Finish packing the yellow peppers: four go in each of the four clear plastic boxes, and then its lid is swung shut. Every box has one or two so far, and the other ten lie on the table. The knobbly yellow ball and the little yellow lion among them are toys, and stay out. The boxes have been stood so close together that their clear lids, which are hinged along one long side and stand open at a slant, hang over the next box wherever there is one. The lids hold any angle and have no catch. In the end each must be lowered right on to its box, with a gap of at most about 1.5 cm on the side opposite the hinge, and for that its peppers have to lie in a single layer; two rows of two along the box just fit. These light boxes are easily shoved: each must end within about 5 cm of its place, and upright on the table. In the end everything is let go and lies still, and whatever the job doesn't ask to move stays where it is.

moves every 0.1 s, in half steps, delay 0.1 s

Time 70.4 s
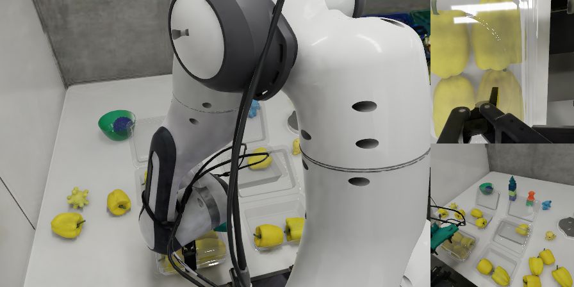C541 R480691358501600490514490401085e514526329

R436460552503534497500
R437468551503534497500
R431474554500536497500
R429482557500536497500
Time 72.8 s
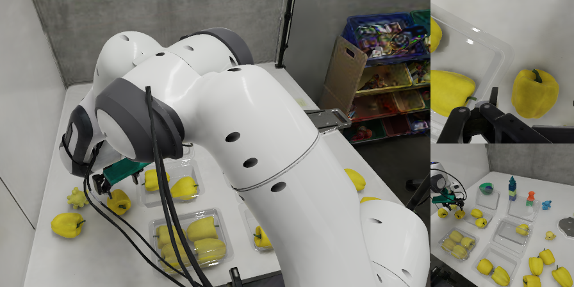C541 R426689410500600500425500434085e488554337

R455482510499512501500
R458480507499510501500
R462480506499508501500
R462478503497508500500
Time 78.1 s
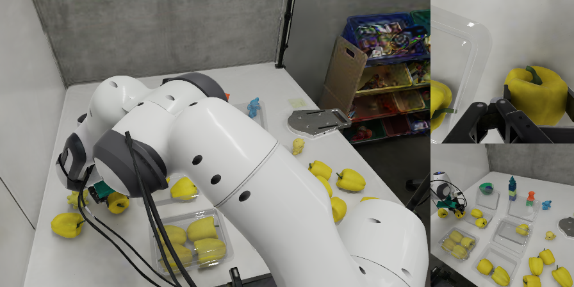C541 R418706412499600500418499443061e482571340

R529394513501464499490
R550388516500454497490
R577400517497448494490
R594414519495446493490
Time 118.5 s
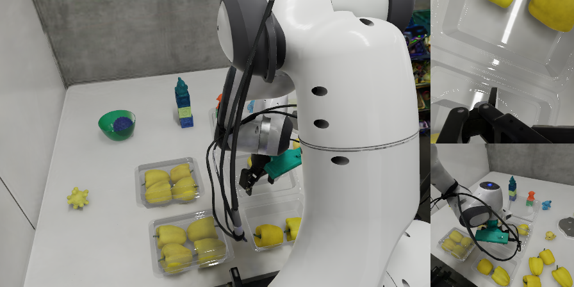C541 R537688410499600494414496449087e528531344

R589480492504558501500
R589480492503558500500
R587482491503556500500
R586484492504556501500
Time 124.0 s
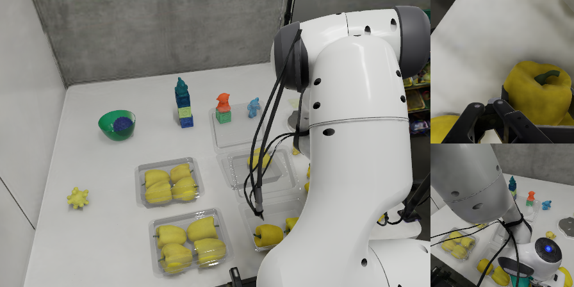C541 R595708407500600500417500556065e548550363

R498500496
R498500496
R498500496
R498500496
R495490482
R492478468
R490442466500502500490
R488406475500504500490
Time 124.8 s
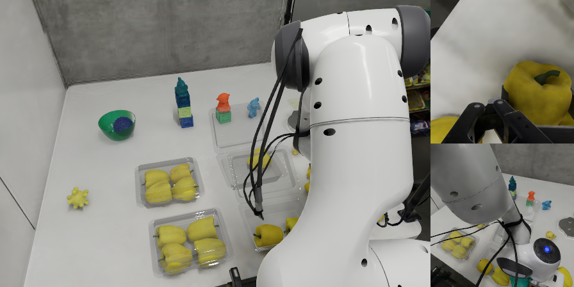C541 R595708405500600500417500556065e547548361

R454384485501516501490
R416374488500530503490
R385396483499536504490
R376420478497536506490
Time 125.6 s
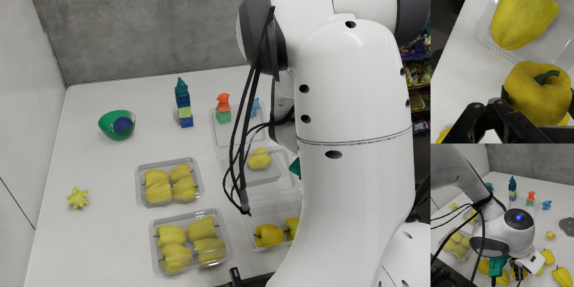C541 R572688403502600502434500575065e531533347

R402464480497534503490
R399466480497534503490
R400468481497534503490
R400474481497534503490
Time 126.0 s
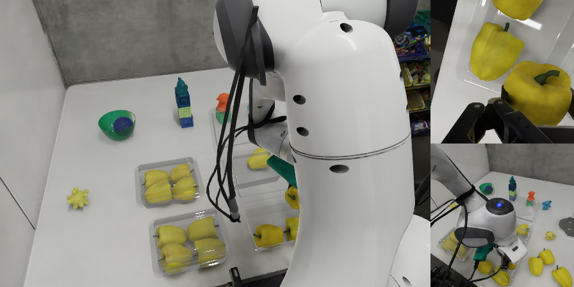C541 R558685401502600501446500584065e524530341

R406478481497532503490
R416482482497528503490
R430482484497526503490
R446488488497522503490
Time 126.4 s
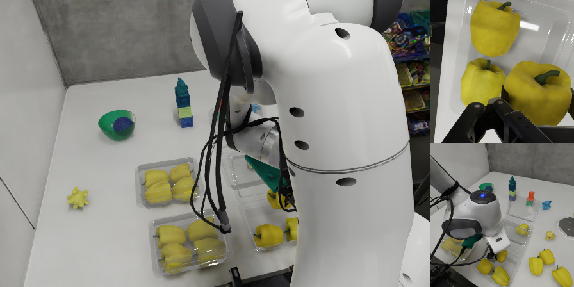C541 R545684400501600501457500590065e519528336

R457492490497520503490
R464496492497518503490
R470498491497516503490
R471500493497514503490
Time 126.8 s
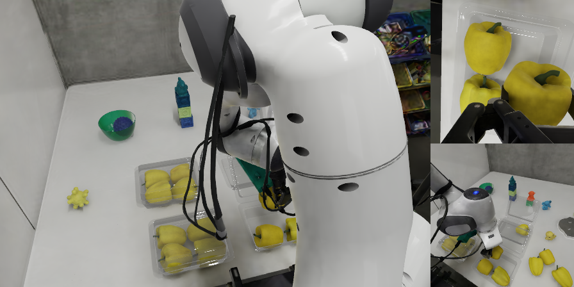C541 R540684399501600501463500593065e517528335

R471502493497514503490
R470502494497512503490
R470504494499512501490
R474504495499512501490
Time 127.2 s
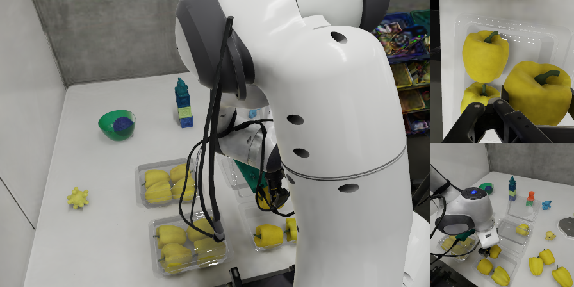C541 R537685399501600501466499594065e516528334

R481502497499510501490
R489502498497508500490
R493500499497506500490
R493500499499506499490
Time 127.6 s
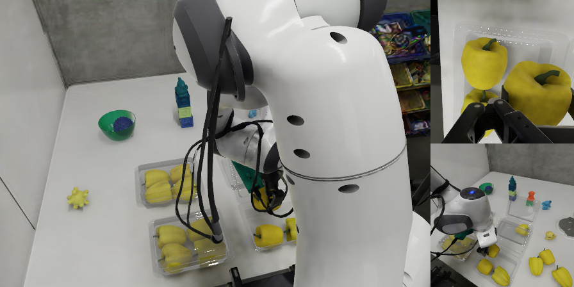C541 R536685398500600501468499595065e515528334

R493500499499506499490
R493500499
hold
hold
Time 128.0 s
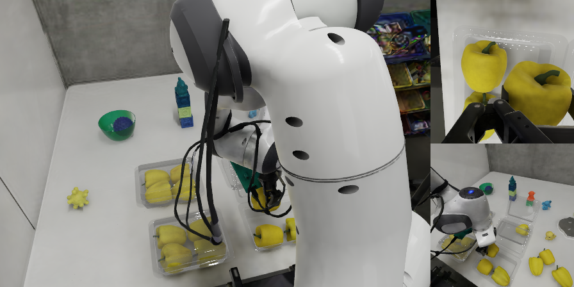C541 R535685398501600501470499595065e514529334

hold
hold
hold
hold
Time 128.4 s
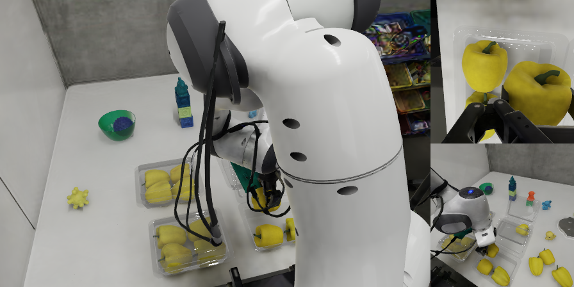C541 R535685398501600501470500596065e514529333

hold
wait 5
R500518500499494501490
R497536500499490501490
R497562500500490500490
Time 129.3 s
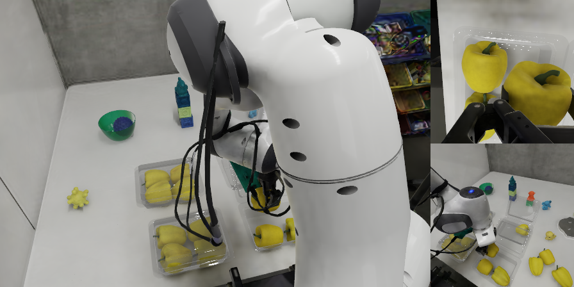C541 R534686398500600500468500595065e514530335

R500582503501490501490
R505580507503492500490
R510572509503496497490
R510558512504498496490
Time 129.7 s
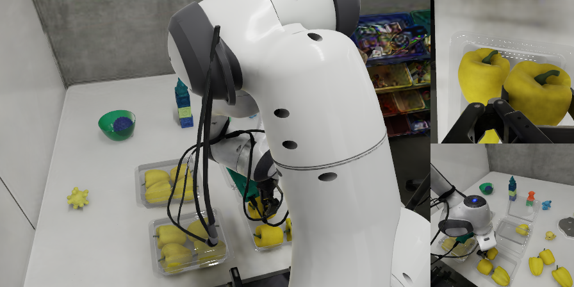C541 R533696397499600498465502594065e512535341

R508546512506498497490
R503530511506498497490
R505516510506498497490
R505506510507498498514
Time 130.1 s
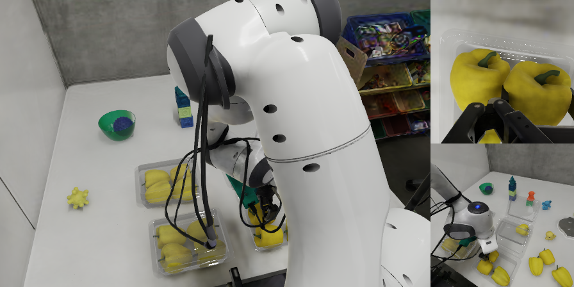C541 R534702397500600497465502594065e511540346

R505502507507498498512
R505500507506500500512
R506500505504500498506
R504500504
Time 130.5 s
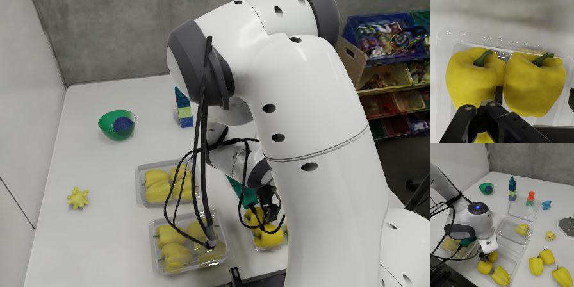C541 R534702398500600499465501594077e511541346

hold
hold
hold
hold
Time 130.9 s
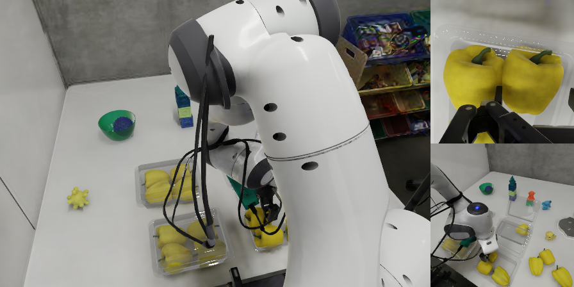C541 R534702398500600500464500593077e511540346

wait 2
R501478499
R501456499
R527442500500508500500
R548434498499518501500
R553438489497522503500
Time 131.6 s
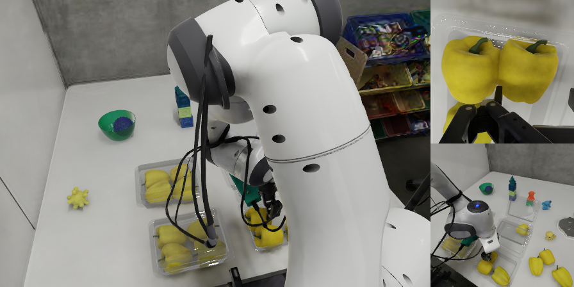C541 R538698401503600502466499594077e512539345

R565450486495526506506
R570460486495530506506
R574468487495530506505
R577474490495532506505
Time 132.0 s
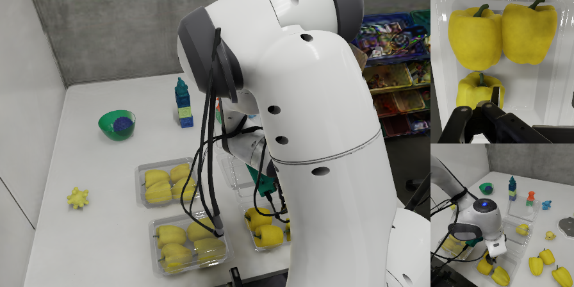C541 R551692402503600502478498598083e516536344

R580478492495532506505
R578478495496532507505
R579480500496532507500
R581482504496532507500
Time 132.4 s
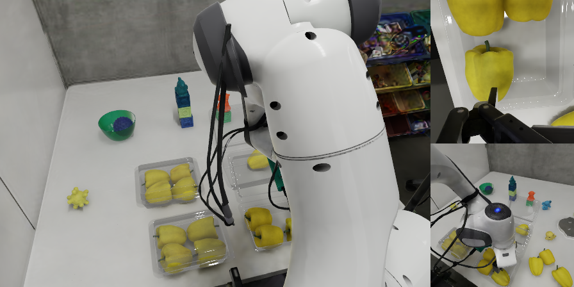C541 R565690401503600502493498600087e521535346

R581484507497530506500
R582488508496530504500
R585492508494532503500
R584496509494532503500
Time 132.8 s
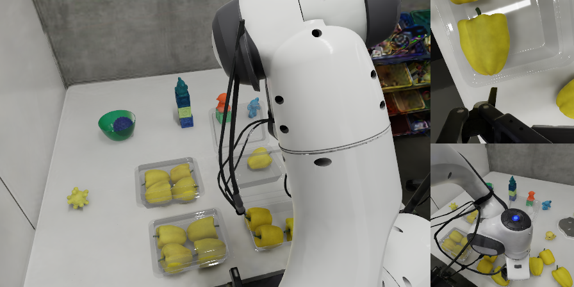C541 R579687403501600503508497600087e526535348

R587498509494530503500
R590498509494530503500
R590498509494530503500
R591498510494532503500
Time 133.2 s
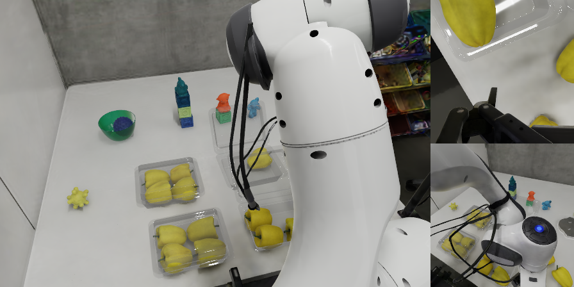C541 R593687404501600503522497597087e531538352

R590498512494532503500
R587500512494532503500
R590500512493532502500
R585502511493530502500
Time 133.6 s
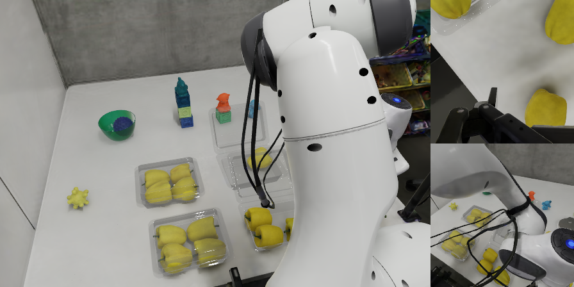C541 R607686405501600503537497593087e536542356

R577502511493526502500e534534528
R561502510494522503500e531528523
R549502509493520505500
R537502510493516505500
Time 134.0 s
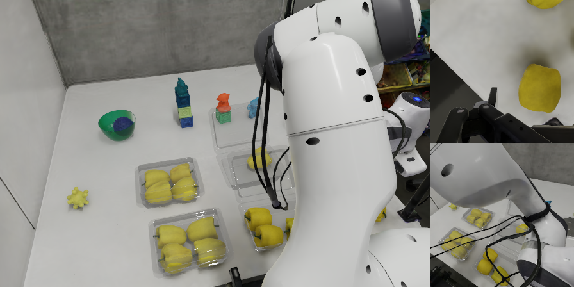C541 R619687406502600503547497588087e541546359

R529502507494514503500
R524500506494512503500
R519500503494512503500
R516500504494510503500
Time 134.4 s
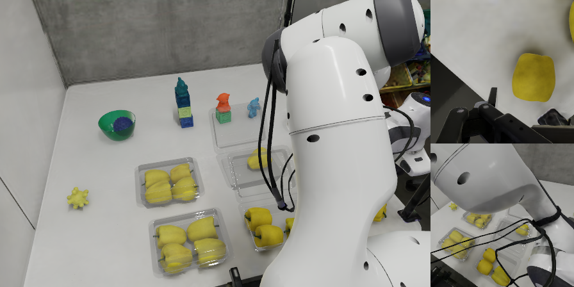C541 R624687407502600502552497586087e544548361

R516498504494510503500
R514498505494510503500
R513498504494508503500
R506496503494506503500
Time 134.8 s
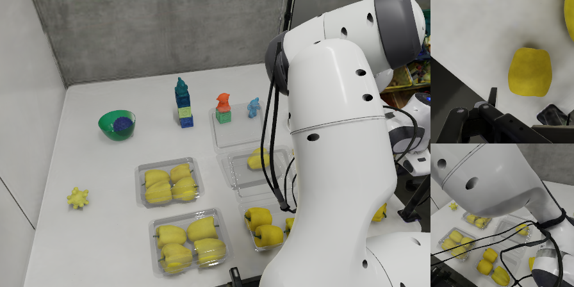C541 R626688407502600502554497584087e545549362

R501496501494506503500
R497494500494506503500
R494494500496504504500
R494494500496504504500
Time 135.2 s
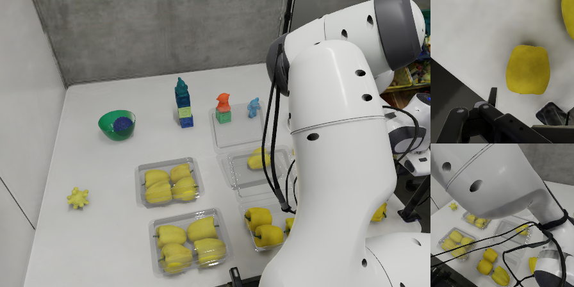C541 R627688408502600502554497584087e545550362

R494494500496504504500
R497492500494502503500
R500494500
hold
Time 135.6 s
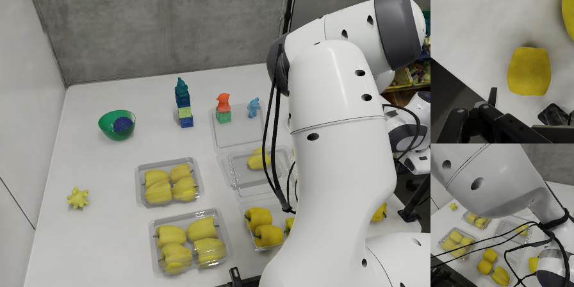C541 R627687408500600500556500583087e545550362

hold
hold
hold
hold
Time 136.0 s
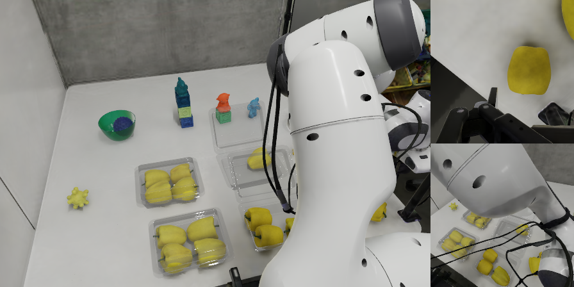C541 R627687408500600500556500583087e545550363

hold
hold
hold
hold
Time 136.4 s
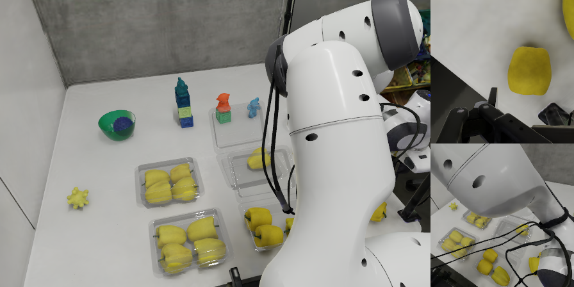C541 R627687408500600499555500583087e545551363

hold
R501522501500506500500
R503542506501510501500
R505572507501510501500
R506594511503510500500
R510590512503508500500
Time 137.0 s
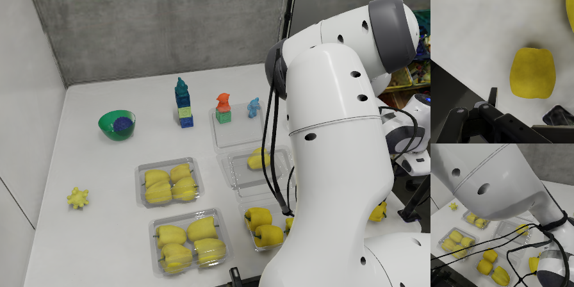C541 R626693407499600498559502581087e546555365

R513582512503506497500
R513572515506504497500
R512558516506504497500
R511548518507502498500
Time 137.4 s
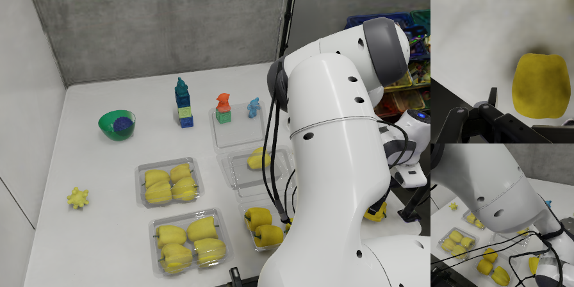C541 R626704407499600497560503580087e548562368

R511532515507502498500
R511518515508502497500
R509510514508502497460
R506506514508500497460
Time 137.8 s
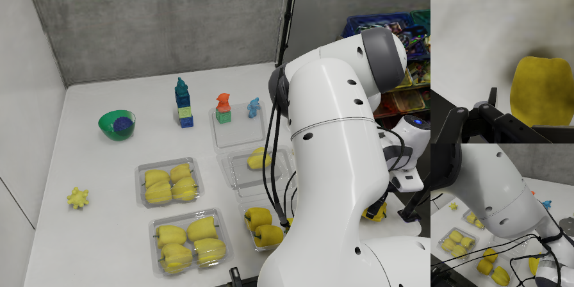C541 R627708407499600497561503579085e549565370

R505506513507500498460
R505506513507500498460
R503504508506500500468
R503506506506500500474
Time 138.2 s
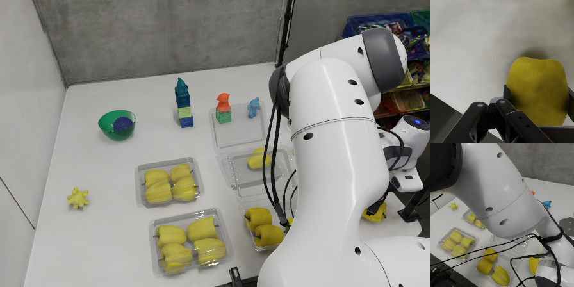C541 R627708408500600498561502579060e549565370

R500506506504498498475
R500506503503498500475
R497506503
R499506501
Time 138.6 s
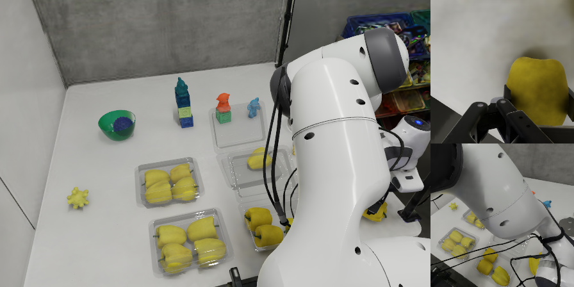C541 R628708409500600499561500579060e549565369

R499506501
R499506501
R494484500501496501490
R492464500501494501490
R465450500501484501490
R436438496500476500490
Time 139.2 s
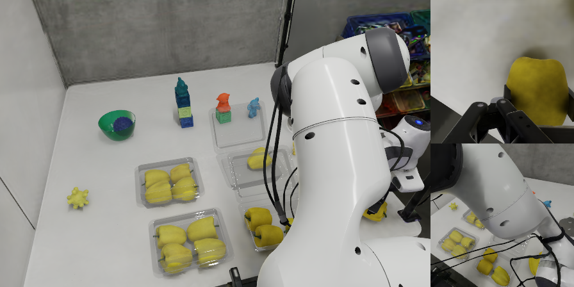C541 R628707410500600500559500581060e548563369

R422434488500472500490
R406436478497468500490
R398440472497466500490
R401444466497466500490
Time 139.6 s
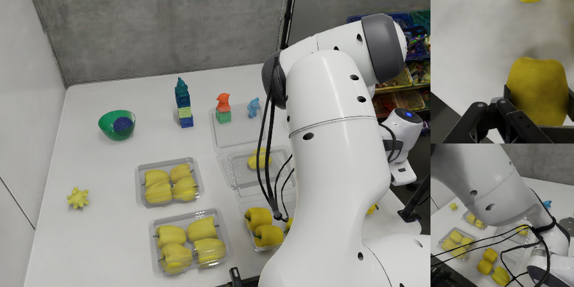C541 R617701412501600502547498588060e543557366

R399446464497466500490
R398448463496466502490
R399452464496466502490
R399454464496464502490
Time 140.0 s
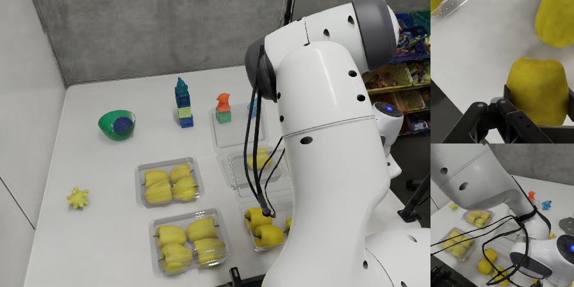C541 R603696410501600501531499595060e535549361

R399454464497464500490
R402456464499466501490
R401458466497466503490
R398460466497464503490
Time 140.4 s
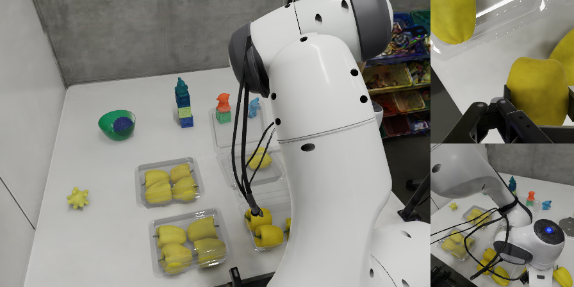C541 R587692409501600501513499599060e529542355

R402462467497466503490
R401464466499466501490
R407468466499466501490
R415470465497470500490
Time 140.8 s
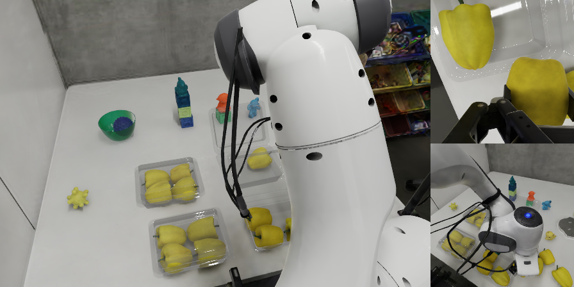C541 R575689408501600501498499600060e525538350

R429474467496474502490
R444478470496480502490
R456482471499484501490
R466484472499486501490
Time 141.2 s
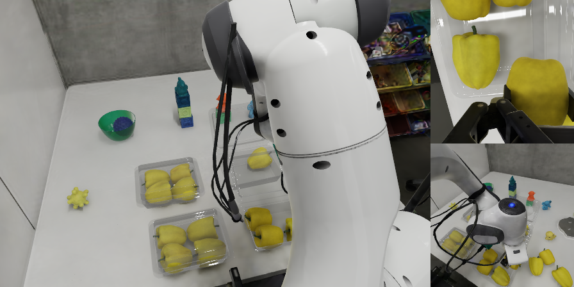C541 R565687407501600501487499599060e522535346

R472486471497488500490
R475488474497488500490
R476488475497490500490
R476490475497490500490
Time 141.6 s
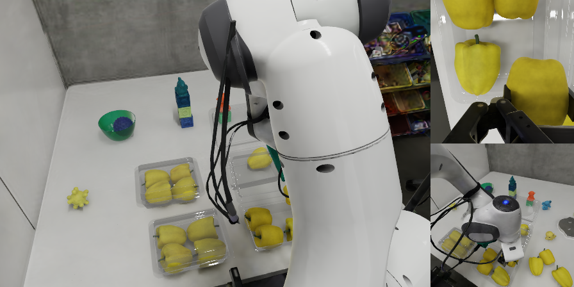C541 R561686407501600501482499598060e521534344

R478490474497490500490
R482490475497492500490
R488490475496494502490
R492490476
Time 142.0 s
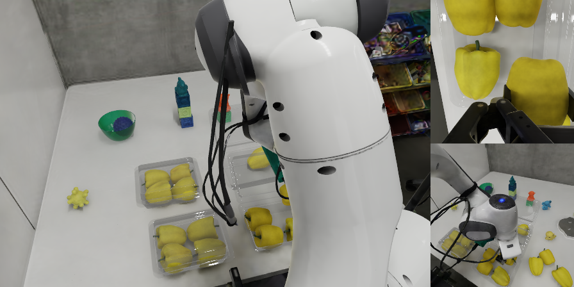C541 R559686406501600501479499598060e520533343

R495490476
R496490478
R496490478
R496490480
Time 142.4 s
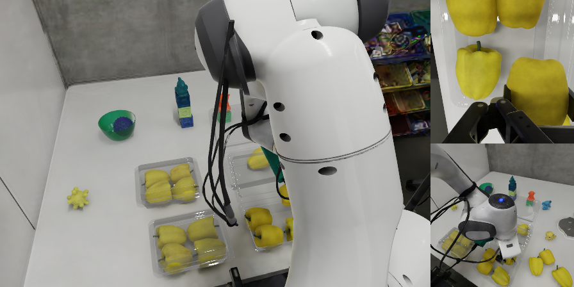C541 R558686405501600501477500597060e520533343

R497492486
R498494490
R498498496
hold
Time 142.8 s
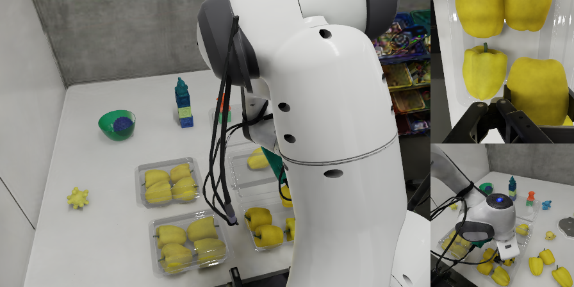C541 R558685403500600500477500597060e521531341

hold
hold
hold
R500502503
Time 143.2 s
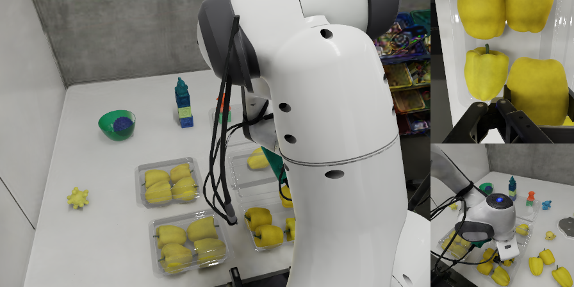C541 R558685403500600500477500597060e521531341

R502502504
R502502504
R502502504
R502502504
R502502504
R503504503
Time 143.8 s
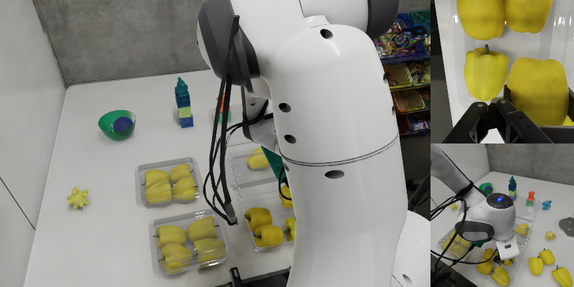C541 R558685403500600500478500597060e521531341

R501504501
R503504500
R503504500
hold
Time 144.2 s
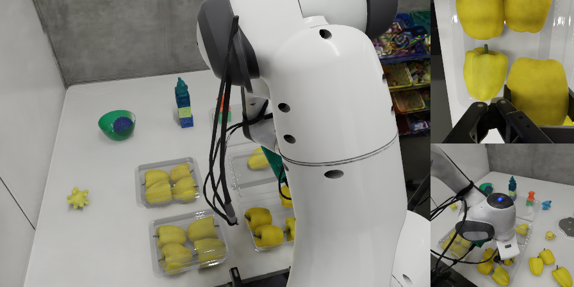C541 R558685404500600500478500597060e521531341

hold
hold
hold
hold
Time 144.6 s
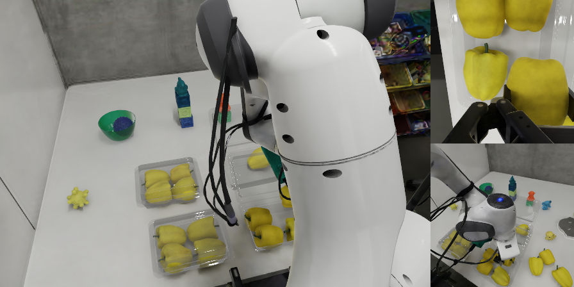C541 R558685404500600499478501597060e521532342

R497518500501502501490
R496536499501504501490
R496560499
R501578501501504499490
R509574505
R512566508
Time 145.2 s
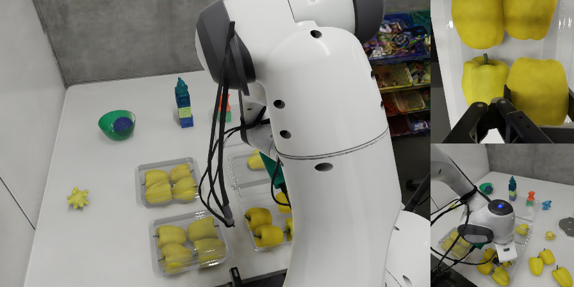C541 R556694402499600498482502598060e520536347

R510554509504498496490
R509542511506496497490
R507526510507496498490
R507514510507496498490
